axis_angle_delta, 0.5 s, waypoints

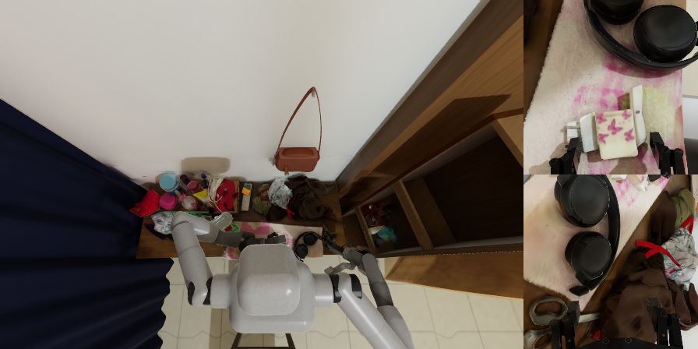R 178 -285 113, 46 54 -71, 47 53 71, 72. L 188 -52 24, 10 -61 -79, -99 -16 0, 71. Camera 79 17 1323, 37 1 -93, -2 -100 -2

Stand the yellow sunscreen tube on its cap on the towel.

right position: 0.0 0.0 0.0; rotation: -0.67 -0.70 -0.26 0.4; gripper: 7.2
left position: -0.2 0.0 4.8; rotation: -0.33 0.57 -0.76 0.2; gripper: 6.1
